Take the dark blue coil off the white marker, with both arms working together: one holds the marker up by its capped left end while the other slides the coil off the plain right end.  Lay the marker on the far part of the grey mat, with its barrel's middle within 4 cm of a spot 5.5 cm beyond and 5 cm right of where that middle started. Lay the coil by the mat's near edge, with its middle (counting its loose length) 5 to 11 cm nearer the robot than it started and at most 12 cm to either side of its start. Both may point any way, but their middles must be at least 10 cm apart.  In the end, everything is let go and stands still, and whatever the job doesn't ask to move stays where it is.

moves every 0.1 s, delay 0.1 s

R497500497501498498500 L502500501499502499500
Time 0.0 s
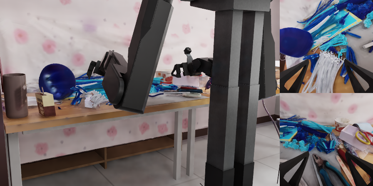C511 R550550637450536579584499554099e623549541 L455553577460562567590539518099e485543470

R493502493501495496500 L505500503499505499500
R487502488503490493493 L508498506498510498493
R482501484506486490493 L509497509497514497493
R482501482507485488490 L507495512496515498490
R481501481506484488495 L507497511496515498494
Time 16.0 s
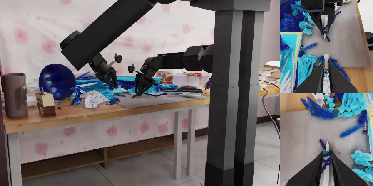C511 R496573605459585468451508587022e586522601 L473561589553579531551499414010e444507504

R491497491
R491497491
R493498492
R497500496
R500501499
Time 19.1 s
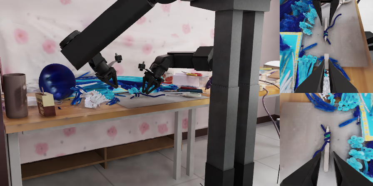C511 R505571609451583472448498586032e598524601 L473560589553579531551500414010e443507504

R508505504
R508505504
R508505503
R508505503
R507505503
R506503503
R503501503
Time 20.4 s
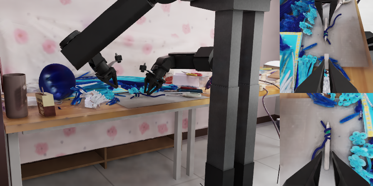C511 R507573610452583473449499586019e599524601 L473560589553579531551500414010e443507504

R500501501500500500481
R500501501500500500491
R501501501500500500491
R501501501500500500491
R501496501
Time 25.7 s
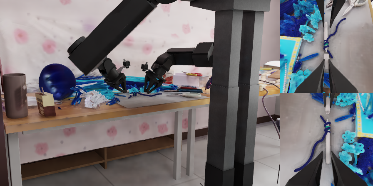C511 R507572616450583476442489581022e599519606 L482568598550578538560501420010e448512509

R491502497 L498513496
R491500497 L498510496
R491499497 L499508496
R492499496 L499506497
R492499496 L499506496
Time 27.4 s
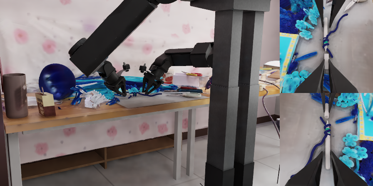C511 R505574615450583475441489580010e596518606 L482571597549578538561500420010e449513509

R499499500500500500491
R499499501500500500491
R499499501500500500491
R499498500 L501499501
R499498500 L502500502
R499498500 L503500503
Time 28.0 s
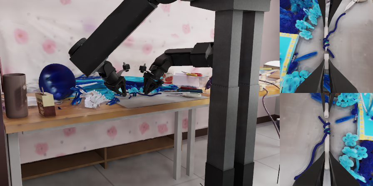C511 R505574616451583475441489580010e596518606 L482571597549578538561500420010e449513509

R500497499 L504500504
R499497499 L505500504
R499498500 L503500503
L501500502
hold
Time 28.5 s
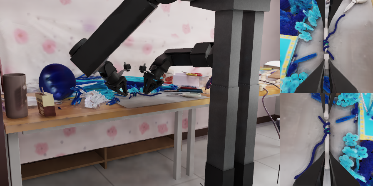C511 R505574615451584475441490580010e596518606 L483571598550578538560500420010e450514510

R499498500 L501500502
L501500502
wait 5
L500500501501500499491
R500500499 L500502502502499498491
L501503502502499498491
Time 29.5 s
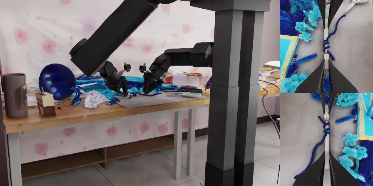C511 R505573616451584475441489580010e596518606 L483572599550577539561500420010e450514510

R500501499 L504503503
L506502503
L507502503
L506501502
L505501502
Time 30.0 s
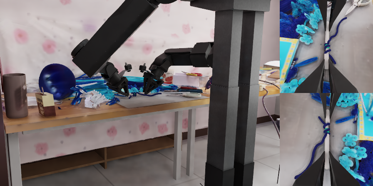C511 R505573615451584475441489580010e596518606 L485572601551576540561501421010e451514511

L503501500
L503501500
L503500500
L503501500
L503500500
L503500500
L502500500
L502501499
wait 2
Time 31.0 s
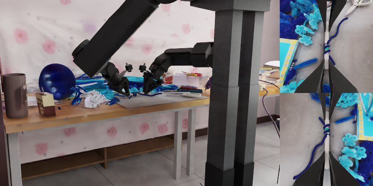C511 R504573616451583475441489580010e596518606 L486572601551576540561500421010e451515512

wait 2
L500500500
L501499501
L503498502
L505498504500501501491
L506498505
L506498505
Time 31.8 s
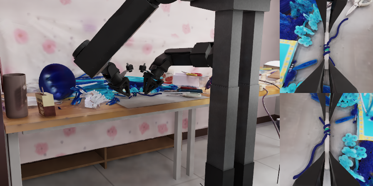C511 R505573616451583475441489580010e596518606 L486572602551577539561500421010e452515512

L505497505
L507496506500501501491
L506496506
L505495505
L504495505
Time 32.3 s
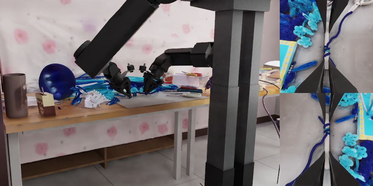C511 R505574616451584475441489580010e596518606 L487573602549578539561500421010e453516513

L504496505
L505496504
L505496504
L505496504
L504497504
L504497503
L500497502
L500497501
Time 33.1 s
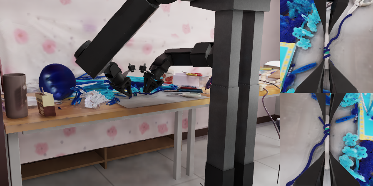C511 R505573616451584475441489580010e596518606 L488573603550578538561500421010e453516514

L500497501
L500497501
L500497501
L500497501
L500498501
L500497501
L500498501
L500498501
L500498501
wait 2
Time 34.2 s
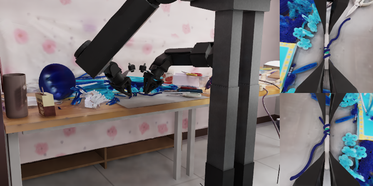C511 R505573616451584475441489580010e596518606 L488572603550578538561500421010e453515514

hold
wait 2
L498500499
L497500498
R500500500500500500514 L497500498
R500501500500500500513 L497501498
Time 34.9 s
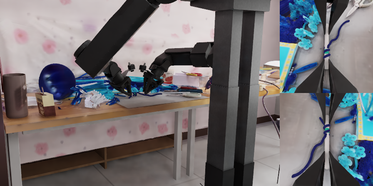C511 R505573616451583475441489580010e596518606 L488572603550577539561501421010e453515514

R500501500500500500511 L497501498
L493506496
R501501501 L492508495497498501491
L492509495497498501491
R502495500501500501500 L492508495498498501491
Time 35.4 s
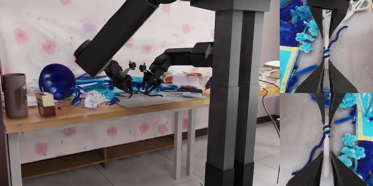C511 R504573616450583475441489580021e597519605 L489570604551576540560501420010e453515514

R502489500502500502500 L493507495
R502476498507501506506 L496503496
R504471496510502508506 L496499497
R506475491513501510510 L497493498499499500491
R504482491515501510508 L497488498499500501491
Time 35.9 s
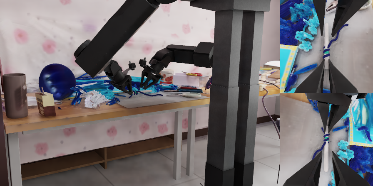C511 R502564613444581484443476578027e600522603 L489570603551577538560500420010e452515514

R501485485516501511511 L498484499
R500486483515501511508 L499481501
R502487482515500511512 L498479503501500502491
R502487485516501510508 L497478504
R497497489510500506506 L498482504
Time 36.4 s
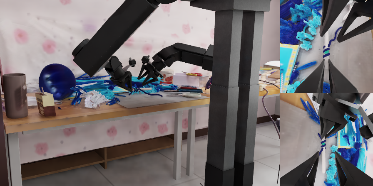C511 R499556606426567509456442568045e608529596 L489565602550579536560498420010e451514513

R491507495505499503500 L497488503
R493509504 L497492502
R492511504 L498493502
R489508504 L497493502
R489507506 L497493502
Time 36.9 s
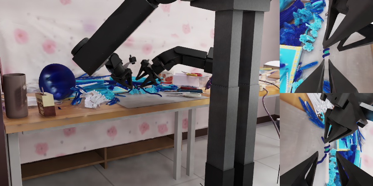C511 R496559604424565511457438566047e609531594 L489563602549579536560499420010e451513513

R492506507 L497494502
R494505507 L498494502
R495504506 L498495502
R494504506 L499497501
R493504506
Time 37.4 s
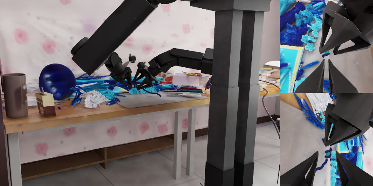C511 R493561605425565511457438566047e605530594 L488562602549579537560500420010e450513512

R493505505
R496503505
R499501504
R500499504
R500499504
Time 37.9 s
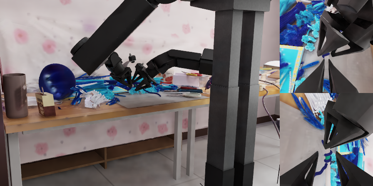C511 R491563606425565511457439566047e603530594 L488562602549579537560500420010e450513512

R500499504
R500499504
R500499504
R500500503
hold
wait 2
